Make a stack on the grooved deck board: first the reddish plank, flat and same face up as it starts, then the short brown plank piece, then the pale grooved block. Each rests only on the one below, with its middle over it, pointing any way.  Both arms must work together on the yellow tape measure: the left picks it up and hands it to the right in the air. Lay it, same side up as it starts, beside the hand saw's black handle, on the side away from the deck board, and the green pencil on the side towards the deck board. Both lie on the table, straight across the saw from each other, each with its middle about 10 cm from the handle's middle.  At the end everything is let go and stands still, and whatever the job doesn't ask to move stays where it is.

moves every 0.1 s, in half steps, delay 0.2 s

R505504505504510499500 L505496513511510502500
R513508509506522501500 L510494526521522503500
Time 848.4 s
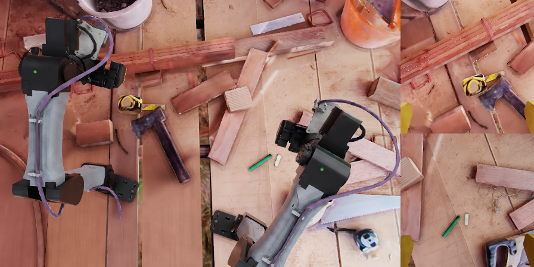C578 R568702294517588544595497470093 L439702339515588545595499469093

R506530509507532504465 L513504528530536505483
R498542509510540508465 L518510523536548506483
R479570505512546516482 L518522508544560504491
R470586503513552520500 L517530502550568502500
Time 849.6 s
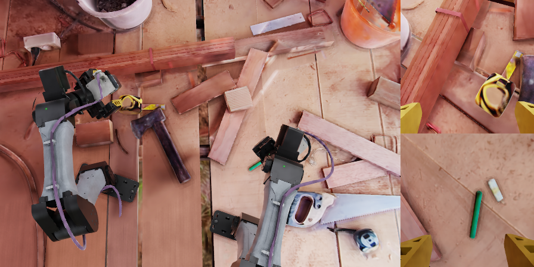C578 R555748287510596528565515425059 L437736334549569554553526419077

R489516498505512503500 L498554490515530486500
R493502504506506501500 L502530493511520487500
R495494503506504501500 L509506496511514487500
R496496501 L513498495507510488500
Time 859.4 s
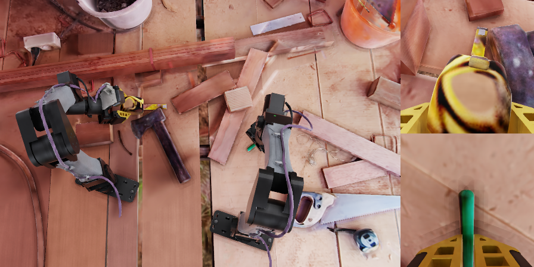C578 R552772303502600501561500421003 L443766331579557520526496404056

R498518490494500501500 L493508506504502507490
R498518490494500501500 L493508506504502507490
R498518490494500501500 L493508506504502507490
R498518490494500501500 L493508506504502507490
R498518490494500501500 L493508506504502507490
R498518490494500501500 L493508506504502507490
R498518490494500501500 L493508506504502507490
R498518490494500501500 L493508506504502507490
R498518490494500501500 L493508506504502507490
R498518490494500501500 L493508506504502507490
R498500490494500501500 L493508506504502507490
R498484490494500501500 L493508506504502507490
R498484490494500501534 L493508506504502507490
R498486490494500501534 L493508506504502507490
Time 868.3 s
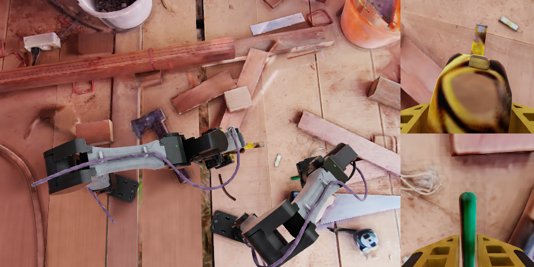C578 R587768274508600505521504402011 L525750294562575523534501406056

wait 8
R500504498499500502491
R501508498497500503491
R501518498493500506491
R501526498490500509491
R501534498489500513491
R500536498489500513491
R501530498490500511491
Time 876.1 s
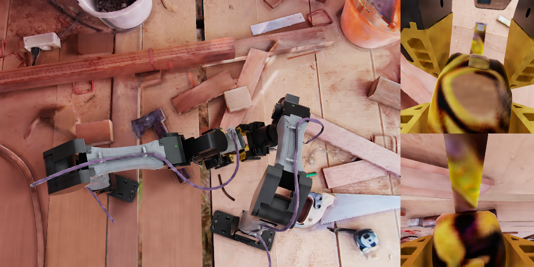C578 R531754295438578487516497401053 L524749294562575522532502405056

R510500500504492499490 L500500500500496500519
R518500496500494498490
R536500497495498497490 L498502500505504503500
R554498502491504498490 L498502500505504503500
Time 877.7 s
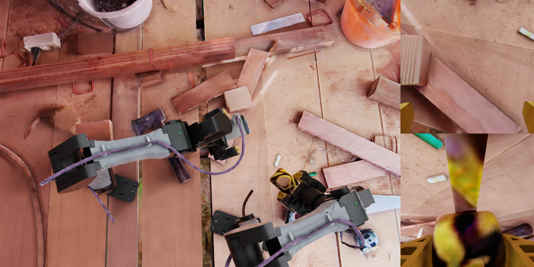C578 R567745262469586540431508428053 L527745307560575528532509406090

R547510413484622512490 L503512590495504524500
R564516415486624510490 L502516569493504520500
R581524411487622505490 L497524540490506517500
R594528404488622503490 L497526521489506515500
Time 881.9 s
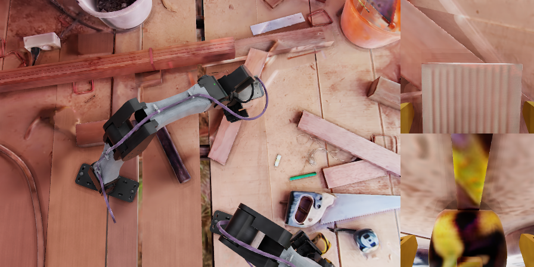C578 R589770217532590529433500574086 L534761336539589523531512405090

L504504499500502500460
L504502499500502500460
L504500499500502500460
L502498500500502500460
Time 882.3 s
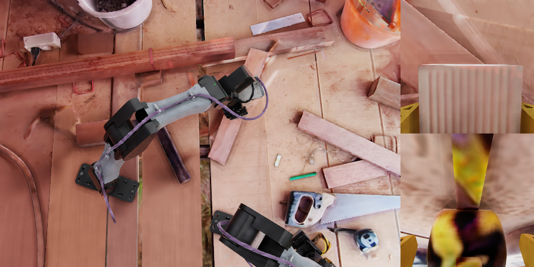C578 R589770218532590530432500573086 L534762335539589523530511405069

L502500500500502500460
L501500498500500500460
L500500498
L500500500
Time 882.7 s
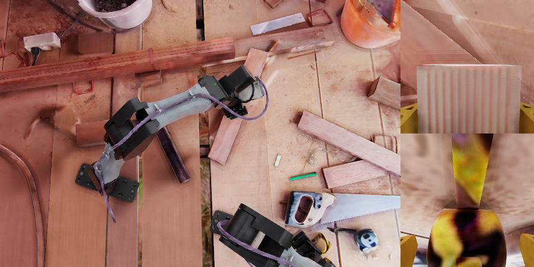C578 R589770218532590530432500573086 L534762336539589523530511405068

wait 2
R500484498496500493500 L500464502504496493490
R501468496491502488500 L501430504509492487490
R499452496487502480500 L507414502508484484490
R495444497487502479500 L513396501508474482490
R489442498487504480500 L535392494506464480490
R485442499487504480500 L554396483504458483490
R485444497488506482500 L578426463499456486490
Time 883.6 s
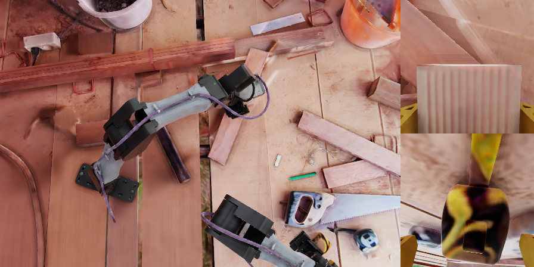C578 R590763217542588523433514573086 L536759336540588524536509407068

R486448495490506484500 L587468452490454492490
R491464496494506491500 L585526451484456502490
R494474493497506495500 L573564454482456510490
R501480494497504497500 L554572460485462514490
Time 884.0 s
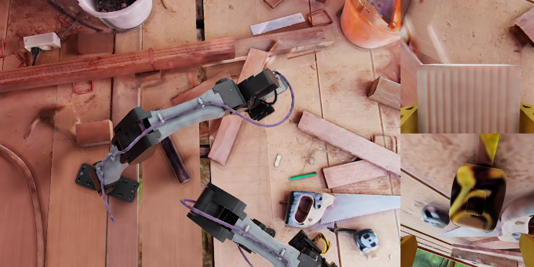C578 R588755217551584517436525573086 L553746331547583530551503414068

R502480491497504495500 L546562468488466511490
R506480490497504495500 L530546478494474510490
R506480490496504493500 L520536487498480509490
R506480490496504493500 L502532493500484510490
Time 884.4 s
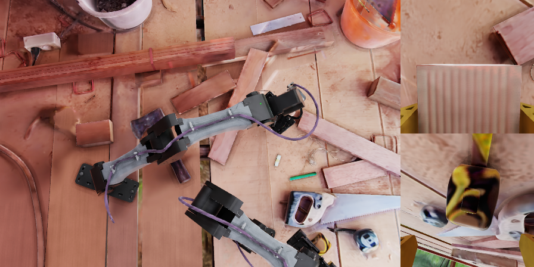C578 R587755217551585517436524573086 L567759323540587527561496421068

R506480490496502493500 L493528498503488512490
R506482492497502495500 L485516499503490512490
R507484494 L486504501504492509490
R507486496 L488496501506494507490
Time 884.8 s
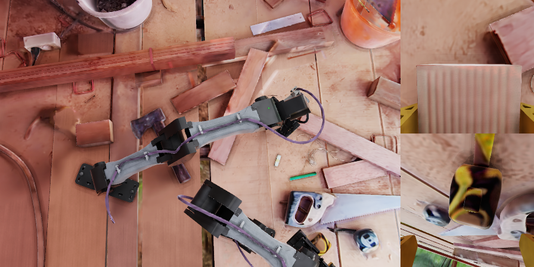C578 R587754217552584516437525574086 L570765322537589526565495424068

R505492497 L488494501507494504490
R501496498 L490494500507494504490
L490494500505496505490
L491496498503496503490
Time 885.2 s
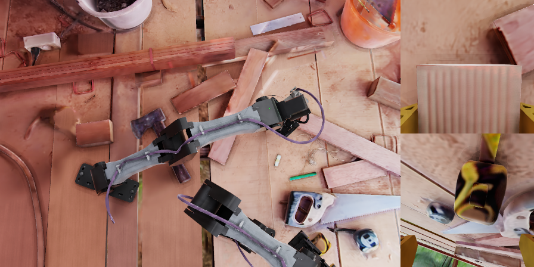C578 R588752216553584515437527573086 L569766322536589527566496425068

L492496500
L496494501
L496494501
L498494500
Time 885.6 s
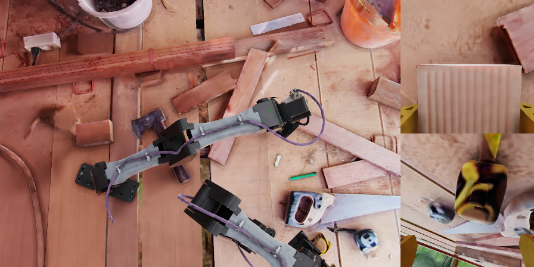C578 R588752216553583515438527574086 L568766322533590529568499426068

L498494500
L498494500
L500494500
L500492500
L504486501
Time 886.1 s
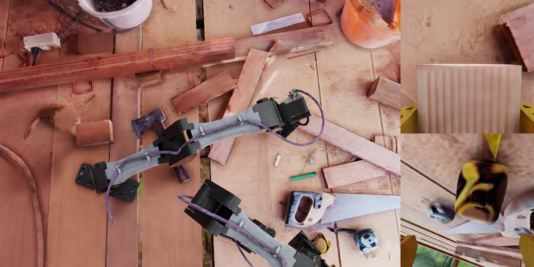C578 R588752216553583515438527574086 L568767322532590529568500427068

L504486501
L504486501
L504486501
L504486501
L504486501
L504486501
L504488501
L502490501
L502492501
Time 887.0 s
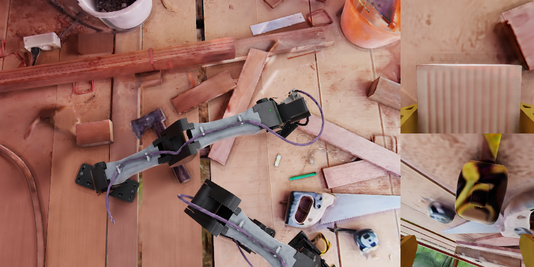C578 R588752216553583515438527573086 L568767322532590529568500427068

L502496500
hold
hold
hold
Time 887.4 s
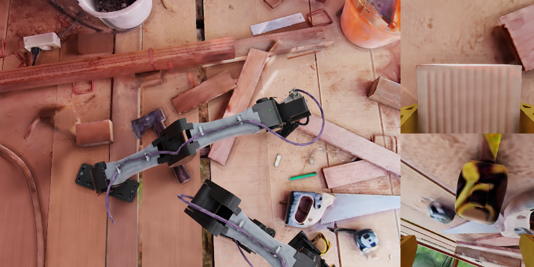C578 R588752216553583515438527573086 L568765322533590530568499427068

hold
L502506500
L504510501
L502522500500502502490
L500532500499502504490
L498544499499500506490
L493556498498500509490
L493558498498500509490
L493560498498500511490
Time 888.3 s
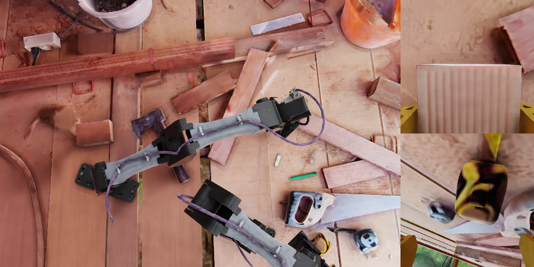C578 R588752216553583515438527573086 L568765322534589530568499427068

L496552499498500509490
L496548499498500509490
L496548499498500509526
L496548499498500509526
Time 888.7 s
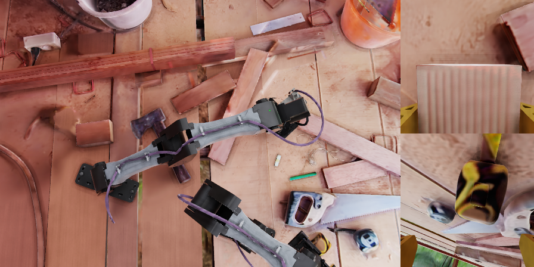C578 R588752216553583515438527573086 L568767322533590530568499427068

L496548499498500509523
L496548499498500509500
L496548499498500509500
L496546499498500509500
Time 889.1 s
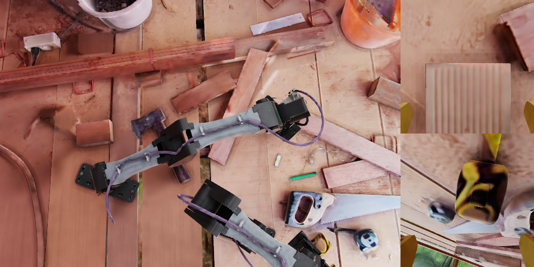C578 R588752216553583515438527573086 L568767322533590530568499427093

R501502504495492503500 L498496500500500500500
R499504504487484507500 L502438500504502491500
R500504518480466513500 L500404500505502488500
R502506533474452519500 L495384497505500486500
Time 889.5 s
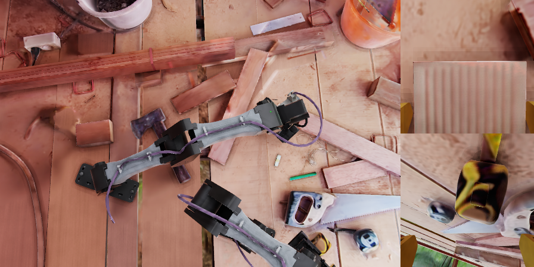C578 R588752216553583515437527573086 L567772322530591529568501427093

R505504554468432520500 L493360496506500484500
R506506567462422523500 L488346493506500484500
R502506576458412520500 L482342494506498482500
R498504579455410517500 L476348493508496482500
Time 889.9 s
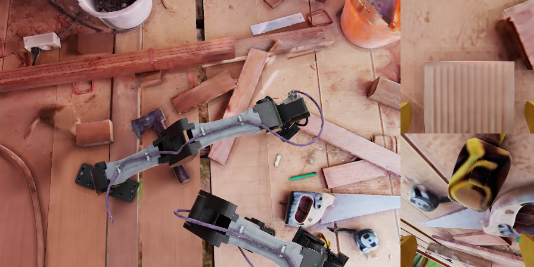C578 R591750224545587519419532549086 L567766322532590529568499427093

R490504580451408510500 L457368494506492484500
R488502579450408504500 L438394492504490489500
R484504580450408496500 L416426493503486495500
R484504580451408491500 L404442496503482497500
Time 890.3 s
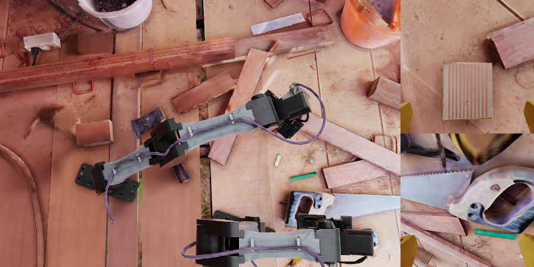C578 R592748241530593522405531496086 L565750321538587532569496427093

R483504584453408483500 L384450497502480500500
R482502589455406476500 L372448498501478498500
R477502592460406469500 L358442501503476495500
R478500598464406461500 L347438506505472495500
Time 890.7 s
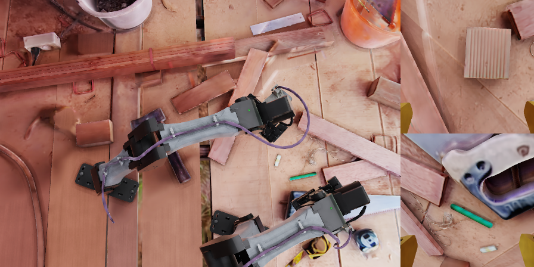C578 R588747259524595519424531442086 L550747317532589532572499431093

R474498605473408455500 L341438505505472495500
R472496616482406449500 L336442502503472497500
R461494622491406445500 L331448499504472499500
R452498627497406443500 L324456497502472501500
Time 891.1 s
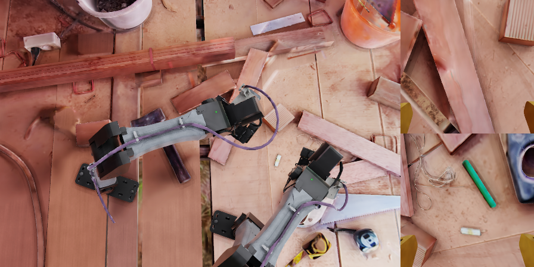C578 R579747277527594519470527408086 L527742315527590534579499439093

R433506625503406444500 L314464489499474506500
R420516620505408445500 L310470486498476509500
R401520610512408448500 L310474480496478509500
R388516607519408450500 L311478473495482512500
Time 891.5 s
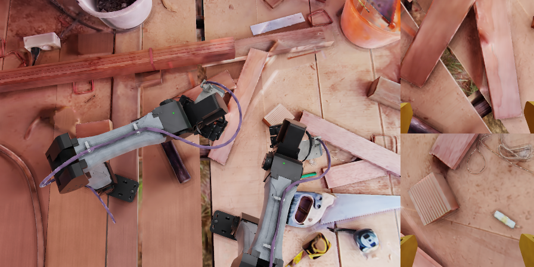C578 R565745297532587537528529409086 L503735315525589538586498449093

R381520586522412456500 L316482468493488512500
R376524573524416461500 L320486463491494513500
R394530546519432469500 L330490458488498511500
R409532532516444473500 L339494454486500510500
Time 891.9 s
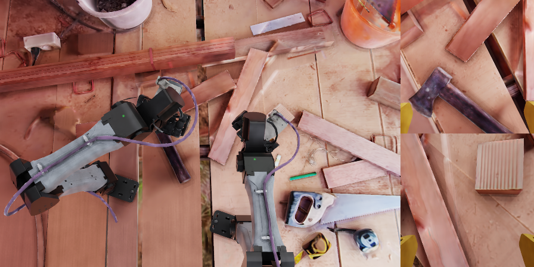C578 R543748311522579557575525438086 L476728316519589542592498461093

R439528519514462480500 L354498455488496509500
R457526510509474486500 L364500456489494507500
R479518507508488490500 L389504459489492507500
R489514507507494494500 L411506462491492504500
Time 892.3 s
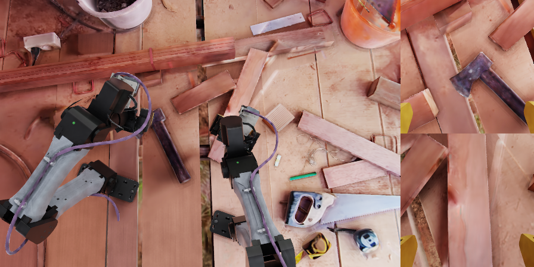C578 R529752314510575566592519464086 L451723316513589544596500473093

R495516505505498495500 L447508465490498502500
R497516505505500495500 L464504470494498499500
R499518502503500495500 L487502470
R499518502 L497500472498506499500
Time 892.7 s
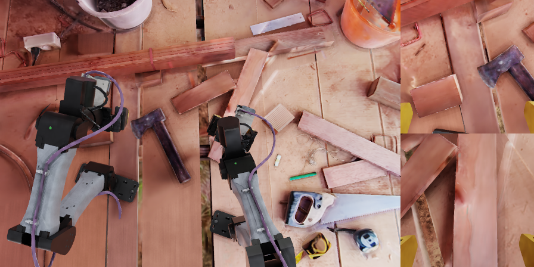C578 R527752314509574567593518468086 L435722315505590542599502484093

R500514502 L504500472499506496500
R501504506505502497500 L504498474499506496500
R502496508506502499500 L503498477499504496500
R503496505 L503498477
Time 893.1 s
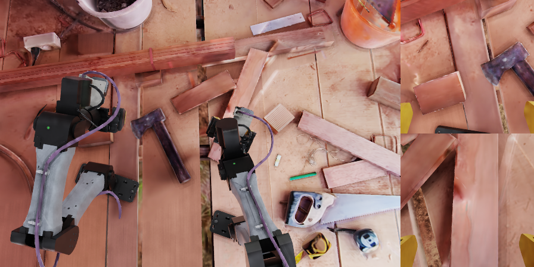C578 R526754314509574567594517469086 L434723314504591541599503484093

L503500479
L501500485
R501502498 L500504492
R501502496 L500506498
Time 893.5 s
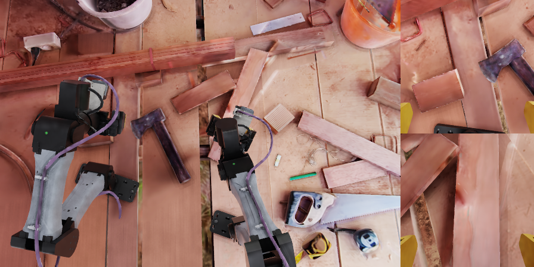C578 R527754315510572569594517469086 L434722312506591542598502482093

L500504500
L499504502
L498504500
L499504502
hold
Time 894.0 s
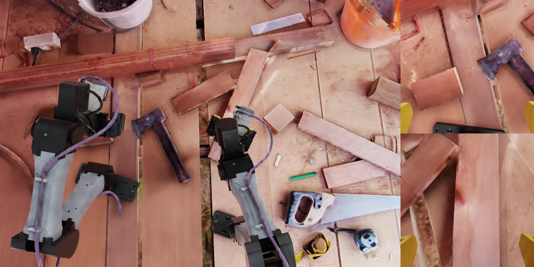C578 R527754315510572569594517469086 L434722311507591541598501482093

hold
hold
hold
hold
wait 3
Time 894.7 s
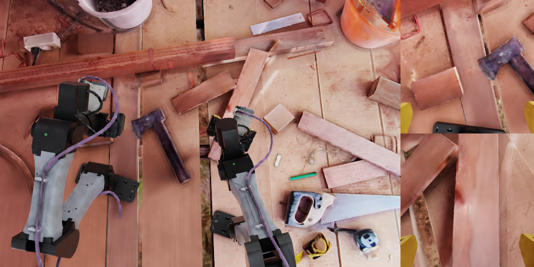C578 R527754315510572569594517469086 L434722311507591541598501482093

hold
hold
hold
hold
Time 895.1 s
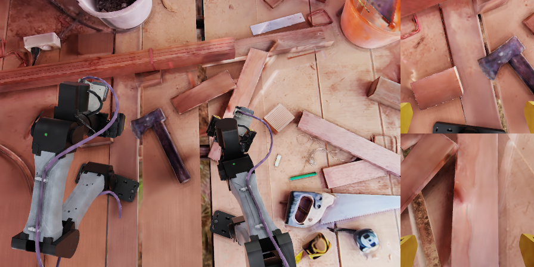C578 R527754314510573568594516469086 L434723311507591541598501482093

R501504504498500499500
R501510506496502499500
R503522512491502496500
R504536518485504495500
R506544523480504494500
R506540534482504494500
R503532540486504495500
R505532538486506495500
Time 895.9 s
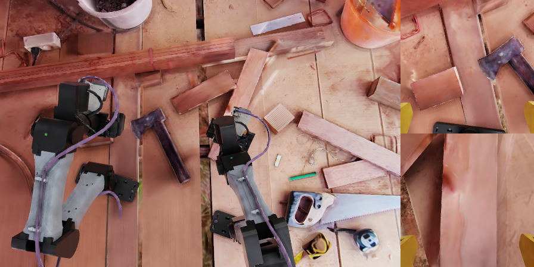C578 R527762314512579560594510467086 L434722311507591541598501482093

R508528533489506496500
R509522531491506496500
R508516527493506498500
R508514525495504497500
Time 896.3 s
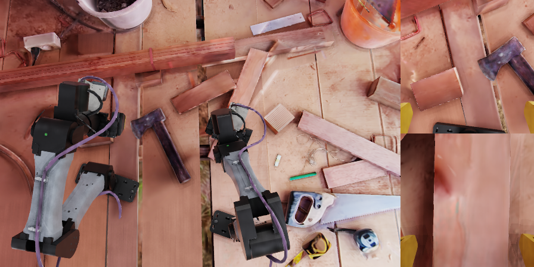C578 R527769317514584552594505466086 L434722311507591541598501482093

R507510521
R507506519498504499500
R505500521
R505496521
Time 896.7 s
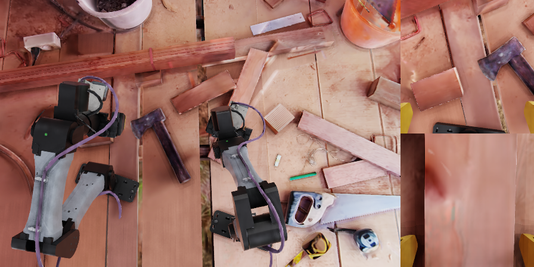C578 R527772317515586549594503465086 L434722311507591541598501482093

R505496521
R507496519
R507496519501504498460
R506498515500504498460
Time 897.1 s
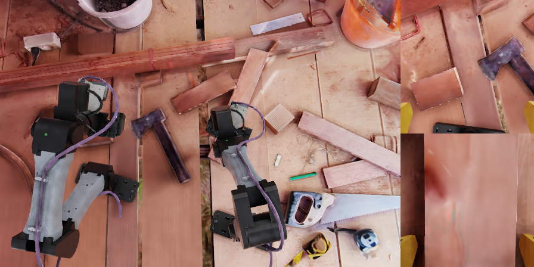C578 R527772318515586549594503465086 L434722311507591541598501482093

R504500507500502498460
R501500504500502500460
R502500501500502500460
R502500501502500500460
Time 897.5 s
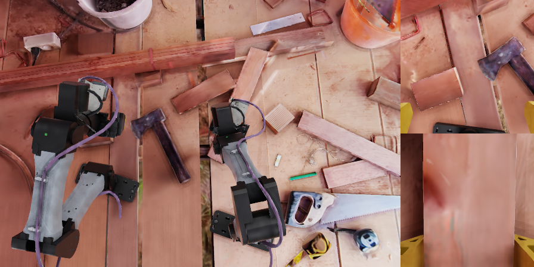C578 R528772320516586548593502464063 L434722311507591541598501482093

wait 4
R501480506507500502490
R502460510513496503490
R510458508513496503490
R515456503515496503490
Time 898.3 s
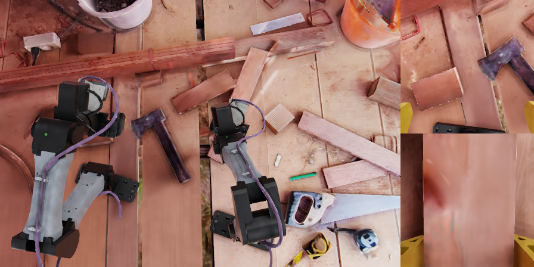C578 R528772320516586548593502464063 L434722311507591541598501482093

R516454496517496504490
R517458486515494505490
R508448482520490507490
R498430484527484508490
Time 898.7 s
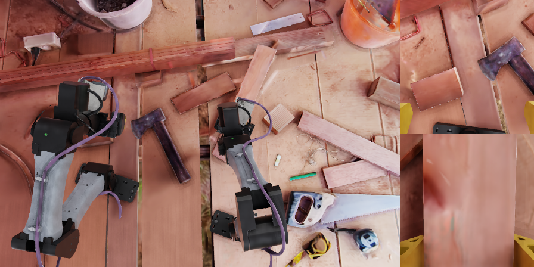C578 R532768320518584551592503462063 L434722311507591541598501482093

R488414501531476509490
R484406518533468509490
R494418545524466505490
R504426567516462500490
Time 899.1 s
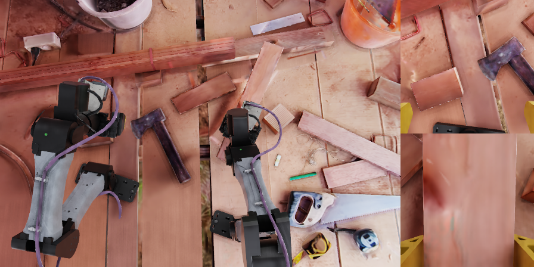C578 R535761317515580558593508464063 L434722311507591541598501482093

R518432603509462496490
R528442625502462493490
R530460626496462491490
R528470617492460492490
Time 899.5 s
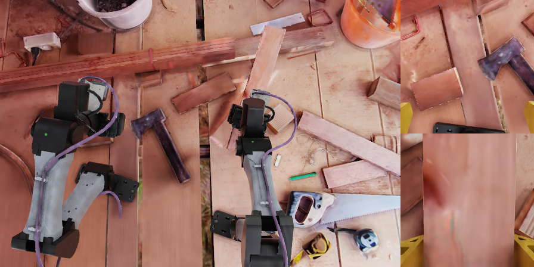C578 R540753324510577563596509474063 L434722311507591541598501482093

R523474606492460492490
R520474600492462492490
R516474593492464492490
R513476587492464494490
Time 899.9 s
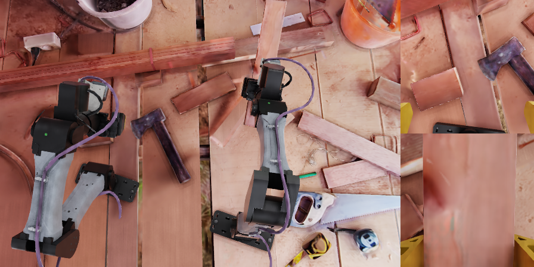C578 R551750347508581558599501486063 L434722311507591541598501482093

R511482580493468496490
R509490574491470498490
R503506563490474500490
R498520554490478502490
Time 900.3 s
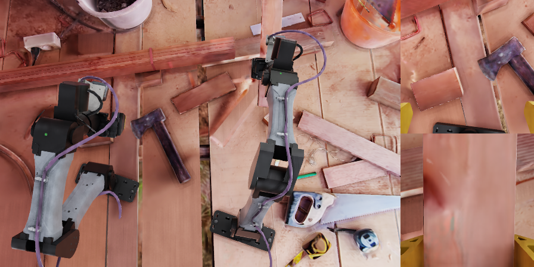C578 R557749362506584554600494497063 L434722311507591541598501482093

R490530535489482505490
R485534524489484507490
R481524515494488508490
R480512511498488509490
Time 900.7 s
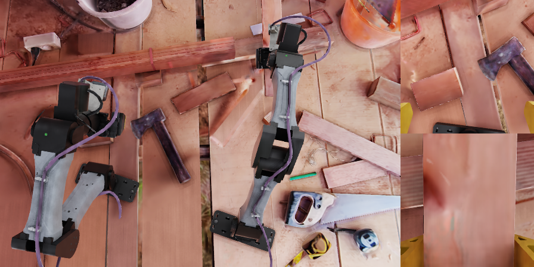C578 R561755370506587548600492503063 L434722311507591541598501482093

R480496509502490508490
R479484513506490507490
R479480515508492508490
R479480517510492508490
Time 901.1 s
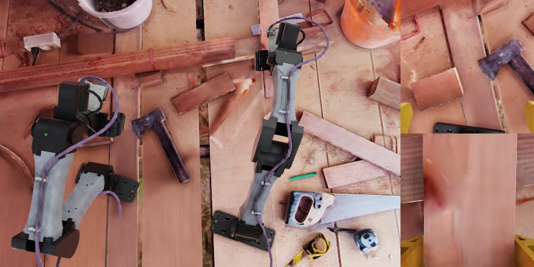C578 R561760370505590543600493505063 L434722311507591541598501482093

R479482515508492508490
R479482515508492508490
R481482515508492506490
R485484514507494504490
R490490509505496503490
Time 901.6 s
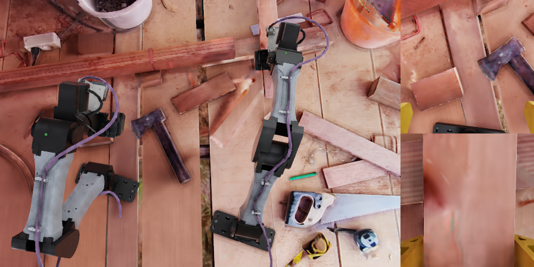C578 R560759371502590544600494506063 L434722311507591541598501482093

R493494506
R497496505
R499496504
R501496504
